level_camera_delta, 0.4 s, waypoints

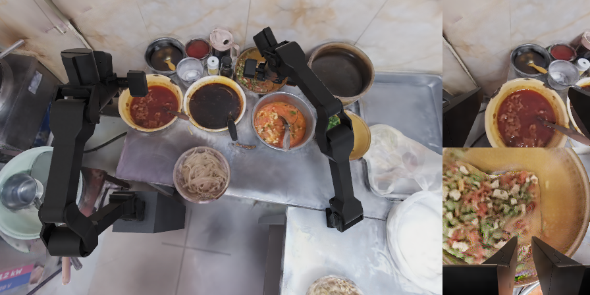R 178 782 508, 6 93 37, 98 1 -18, 14. L -276 595 393, 3 62 79, 100 -2 -3, 86. Camera 883, 1 96 29, 100 -1 0

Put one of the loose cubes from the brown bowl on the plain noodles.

R499576519495502499501
